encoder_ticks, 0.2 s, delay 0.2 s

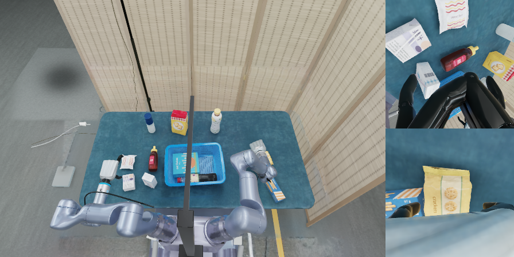R joints 85 -93 -70 -83 -19 65 16, 472 -385 89, -6 -7 -100, 97 22 -7, 92, tips -17 76 135, -24 152 141, -29 79 91, -40 82 72, -55 80 61. L joints -5 -66 -2 -91 88 86 5, 325 407 180, 43 -43 -79, 87 -4 50, 102, tips 21 69 138, 32 158 137, 32 78 86, 43 81 68, 57 78 58. Camera -175 -21 1325, 56 3 -83, 3 -100 -1
3018,993,1254,1108,1831,2791,2232,92,-17,76,135,-24,152,141,-29,79,91,-40,82,72,-55,80,61,1987,1295,2021,1017,3044,3025,2101,102,21,69,138,32,158,137,32,78,86,43,81,68,57,78,58

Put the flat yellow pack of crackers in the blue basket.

3003,975,1258,1111,1869,2810,2203,98,-17,76,135,-24,152,141,-29,79,91,-40,82,72,-55,80,61,1987,1295,2021,1017,3044,3025,2101,102,21,69,138,32,158,137,32,78,86,43,81,68,57,78,58
